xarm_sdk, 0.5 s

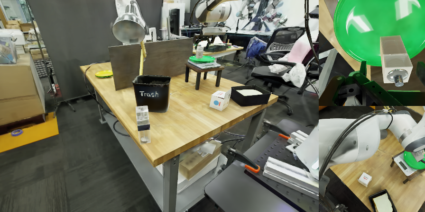R 787 -345 246, 34 -15 -93, 47 88 3, 77. Camera 24 571 445, 71 -51 -49, -59 -81 -2
arm.set_servo_cartesian([786.8, -345.0, 246.3, 178.3, 21.6, 151.6])
arm.set_gripper_position(744)

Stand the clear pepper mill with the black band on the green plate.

arm.set_servo_cartesian([757.5, -316.4, 298.4, 178.2, 21.6, 151.7])
arm.set_gripper_position(739)
